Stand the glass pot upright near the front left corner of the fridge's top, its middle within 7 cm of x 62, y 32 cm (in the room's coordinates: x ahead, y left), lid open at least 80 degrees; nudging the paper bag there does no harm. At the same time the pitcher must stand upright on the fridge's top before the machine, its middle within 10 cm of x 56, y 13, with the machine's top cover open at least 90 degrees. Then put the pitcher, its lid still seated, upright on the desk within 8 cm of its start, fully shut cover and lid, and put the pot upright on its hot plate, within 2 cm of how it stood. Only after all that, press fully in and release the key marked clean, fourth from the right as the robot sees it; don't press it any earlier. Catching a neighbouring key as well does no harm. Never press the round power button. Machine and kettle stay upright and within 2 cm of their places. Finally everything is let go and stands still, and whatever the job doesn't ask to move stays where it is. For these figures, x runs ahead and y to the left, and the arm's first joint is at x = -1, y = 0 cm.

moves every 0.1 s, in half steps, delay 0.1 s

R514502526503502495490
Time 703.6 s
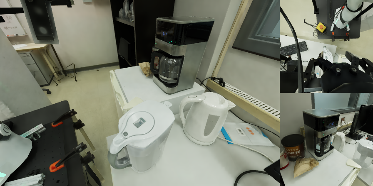C538 R469508294481598493447496585087e365435276

R529504552505502489490
R543506579508504485493
R536508574506504487500
R539508577508506487490
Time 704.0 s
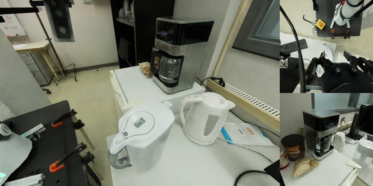C538 R473508299485599494447497585077e366434277

R542510581508506485490
R549510590512508482494
R536508574508506487500
R537508576508506487491
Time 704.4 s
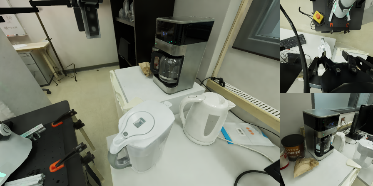C538 R479509311493600497448499585068e369433278

R541508579510506484490
R547508590512508482492
R536508574510506486500
R537508576510506486490
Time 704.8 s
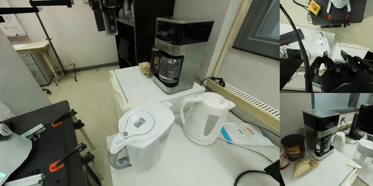C538 R485510320500600500449500586058e371432279

R539508579510506484490
R547508588512506482491
R534508574508506487500
R537508576511506488491
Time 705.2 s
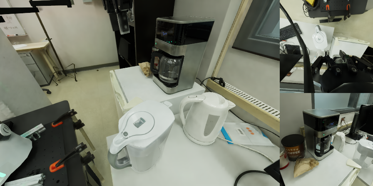C538 R490511330508600504450501587048e374431281

R541508579510506486490
R547506590512506484492
R538504573511506488500
R539504577511506488490
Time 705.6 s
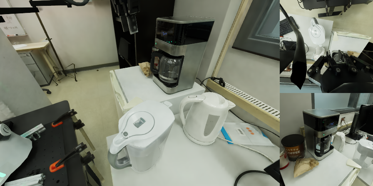C538 R495512341515599507452501588039e378431284

R546500582510506486490
R553500592512506484493
R543500577509506489500
R543502579508506487490
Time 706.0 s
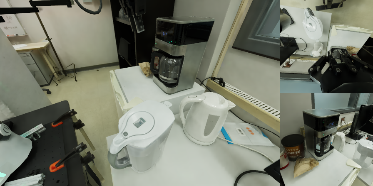C538 R501513352523597511454501589029e383430288

R548500582510506486490
R555500591510506483494
R544500573508504487500
R549502574506504487491
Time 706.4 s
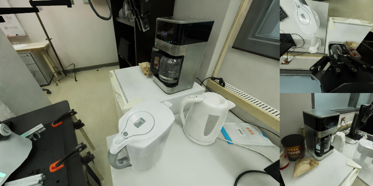C538 R506514362529595514456500590019e387429291

R553502575506506485490
R556500583506506483493
R548502572506504485500
R544502567504504487490
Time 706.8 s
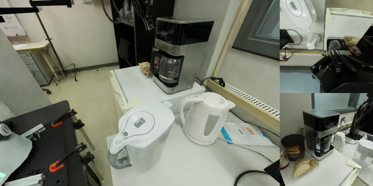C538 R511515372536592517457500590009e392429295

R540500557504504487490
R539498551505504489493
R535496546505504489500
R530496538503502492500
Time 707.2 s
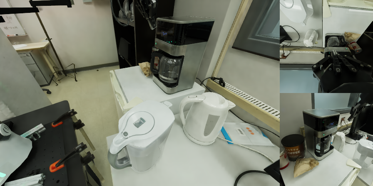C538 R516515380541589519459500591000e398430299

R527496533503502492500
R524496529503502494500
R522496527503502494500
R522496527503502494500
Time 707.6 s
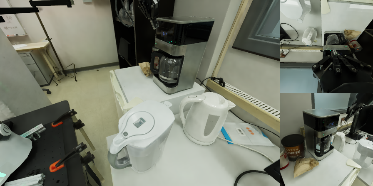C538 R518516383543588519459500591000e400430301

R520496528503502494500
R517496522501502494500
R514496516
R512496512
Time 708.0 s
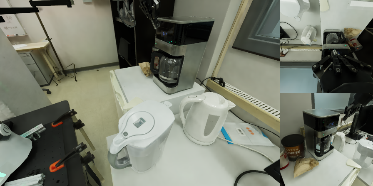C538 R519516386544587520460500591000e401431302

R512496511
R511496509
R509496509
R507498505
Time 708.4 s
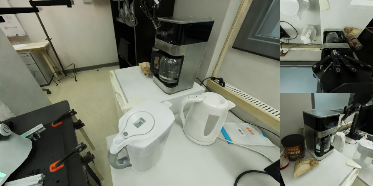C538 R520515387546587520460500592000e402431302

R503500504
hold
hold
hold
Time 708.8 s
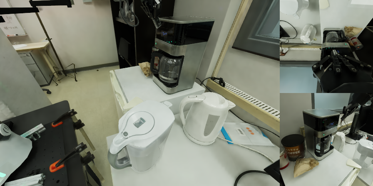C538 R521515387546587520460500592000e403431303

hold
R519500503
R533500507
R544500510
R539502507
R537504507
R533504506
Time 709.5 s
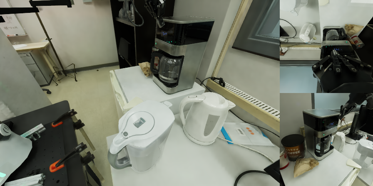C538 R525515389546586520461500592000e406432305

R531502504
R528502500
R528500498
R526500498
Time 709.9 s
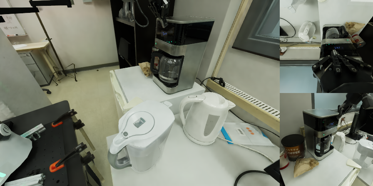C538 R529515391547586520461499592000e409433307

R526500498
R520502497
R513502494
R509502495
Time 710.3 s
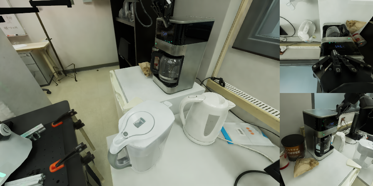C538 R531515391547586520461499592000e411434307

R511502494
R511502494
R511502494
R511502494
R511502494
R511502494
R511502494
R511502494
R511502494
R511502494
R511502494
R514490496
R518478498
R520468499
R524456501
R531426506501498496500
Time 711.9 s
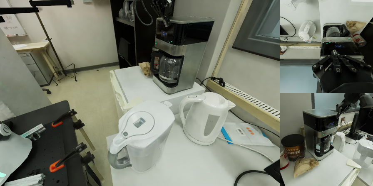C538 R532514391546586519461500592000e411434307

R538398509507498489500
R548378513509498481500
R552368513511496474500
R565370515512496470500
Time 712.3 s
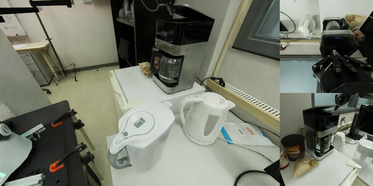C538 R537499394553582523461499592000e411433307

R571380518512498468500
R584396525512498468500
R595410533514500468500
R602432538512500470500
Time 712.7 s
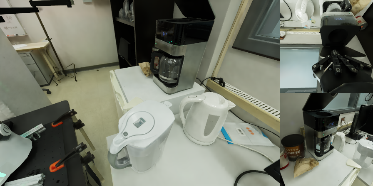C538 R547482397565570529460500592000e413434308

R606450540510500472500
R596464537509500477500
R598472539509500479500
R594476539509500479500
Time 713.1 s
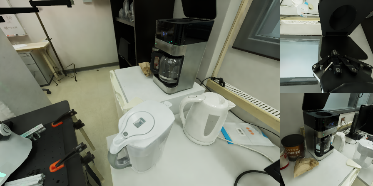C538 R559476402573561532460500592000e420437311

R590478538509500479500
R571484531506500485500
R560490528504500487500
R554492525503500492500
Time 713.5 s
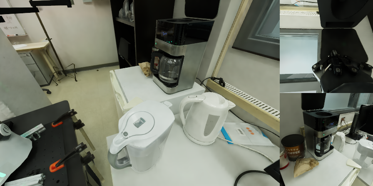C538 R569474406578553534460500592000e428443316

R547490522503502492500
R543492518501502492500
R538492515501500494500
R534494513501500494500
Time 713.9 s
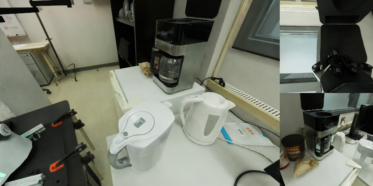C538 R576474409579550535460499592000e433447319

R532494512
R530494510
R529494508501500494500
R525494505
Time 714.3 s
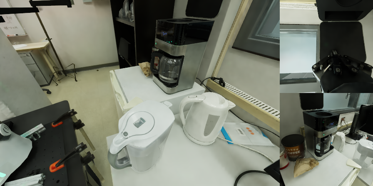C538 R578474410580549535460499592000e435449320

R518496501
R512496500
R508494501
R506494499
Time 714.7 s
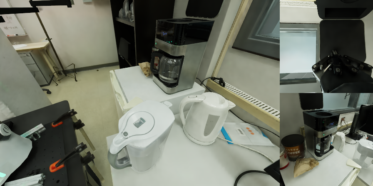C538 R580474411580548536460499592000e437451321

R506494499
R506496499
hold
hold
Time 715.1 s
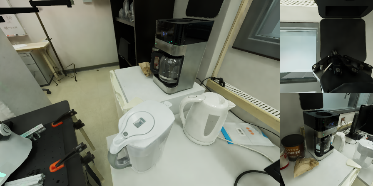C538 R581473411581547535460500592000e437451322

hold
hold
hold
hold
R471512494497506510514
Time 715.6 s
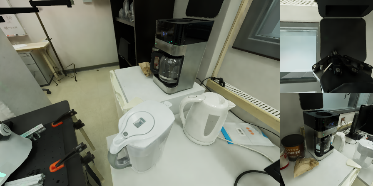C538 R581474411581547535460500592000e437451322

R444526490495514519505
R419538483494520527500
R395544474493524533500
R384546464493526535506
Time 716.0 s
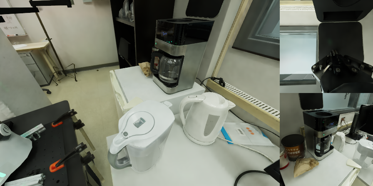C538 R577477413580552531464499593004e434450323

R381546454491528536505
R380548448491528536508
R379550446491528534500
R379552446491528534505
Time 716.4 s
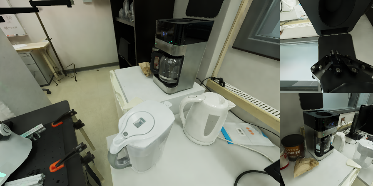C538 R562483411572566520476497597015e426444322

R380552448492526529505
R380550450493522525505
R380550452493520523505
R403538455495516519500
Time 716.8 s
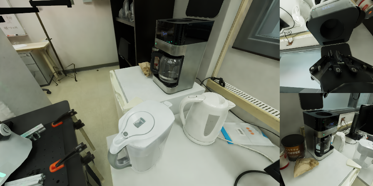C538 R550489409566574512484498599020e421441320

R403538453494514515506
R399538453496514513506
R386544453496512513500
R401536457495510509500
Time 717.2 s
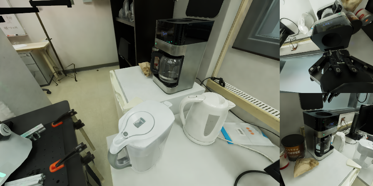C538 R539495407560579508490497599026e415437317

R399538457495512507505
R397542456494512503505
R393548458492514503500
R396558466492516499505
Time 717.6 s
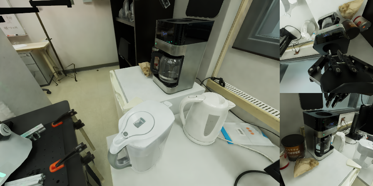C538 R529500405558581506493497600031e411435314

R401564473493518495505
R416560475493518493500
R431568485494520487505
R447572493494522483505
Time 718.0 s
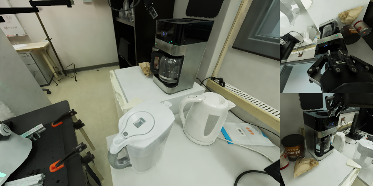C538 R517510406560580501499499600038e408434314

R457570498493522481500
R469576510493524477505
R483578521494524475505
R490580528494526471500
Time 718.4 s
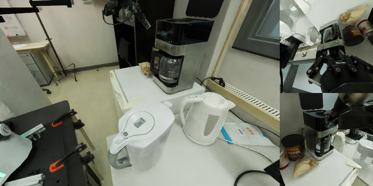C538 R512520409566575494508501600044e408435317

R497558523495520477500
R504556528496520474500
R510554531496522474500
R513558533496522472500
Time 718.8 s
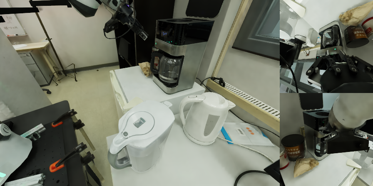C538 R510533414573567486518502598046e412441328

R510546527497518476500
R517542518497512480505
R521534507498510484505
R526526498498508486500
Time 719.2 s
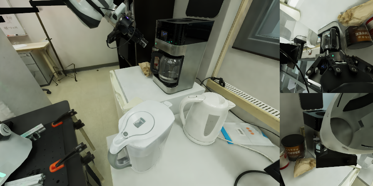C538 R510542418576562481523502597049e414446335

R523520495498506488500
R520514495501506490500
R514510496501504490500
R512506496501504490500
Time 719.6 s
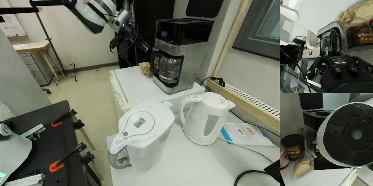C538 R513548418577561479525501597051e416449339

R512506496499502490500
R512506496499502492500
R512506496501502492500
R510502497501502492500
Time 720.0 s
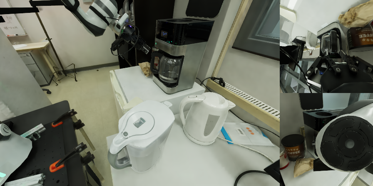C538 R514550418577560478526502597051e417451340

R508496497501502492500
R506492499501502492500
R504490499501502492500
R504488497501502492500
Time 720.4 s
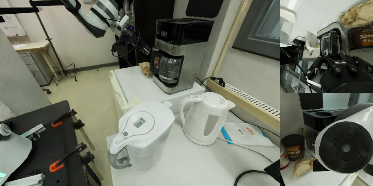C538 R515552418577560478526501596051e418451341

R503488495501502492500
R503490494499502494500
R501492494
R497496494
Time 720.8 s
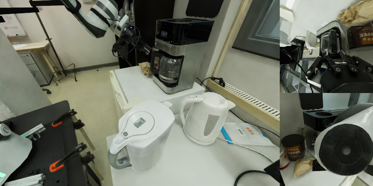C538 R515551418579558478527500596051e418452341

R497496496
R498498498
hold
hold
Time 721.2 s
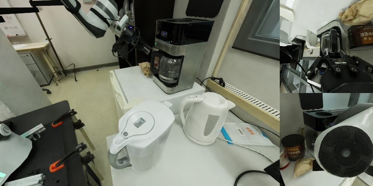C538 R515550417579557477527500596051e418452341

hold
R517514494
R539528489
R539528489
R549538489
R550540497
R551540501
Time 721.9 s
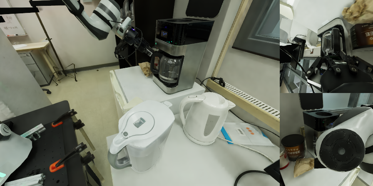C538 R520553414579556476528502596051e419453342

R541536502
R537534505
R533528507
R532526510
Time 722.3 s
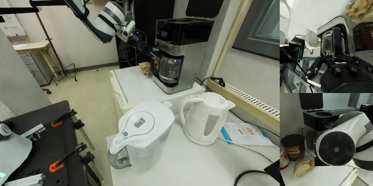C538 R525557413579556475529502596051e422455343

R530524510
R530524510
R527524508505498503500
R527524508
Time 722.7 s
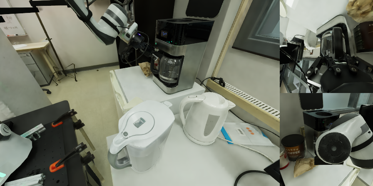C538 R527558412579556475529502596051e423457344

R523522509
R520518511505498503500
R516516512505496503500
R512514512505496503500
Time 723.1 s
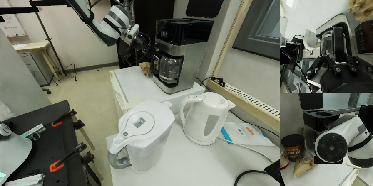C538 R529560412579556474530502595051e424458344

R512512511505496503500
R512512511505496503500
R509510509
R507508505
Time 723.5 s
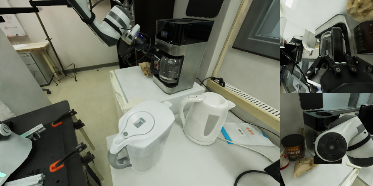C538 R530561413579557476528501596051e425459344

R503504504
hold
hold
hold
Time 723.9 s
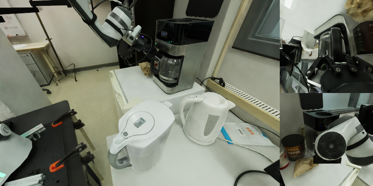C538 R531561413578558477528500596051e426459345

hold
R498500498498500500460
R498500498498500500460
R498500498498500500460
R500500498500500500462
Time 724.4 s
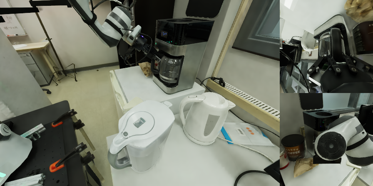C538 R531561414578558477528500596034e426459345

R501498496500502500469
R501498496500502500469
R501500496500502500469
R501498496
R501500496
R501500496
R501500496
R484492488497502496490
R467486482497502492490
R439484470497502492490
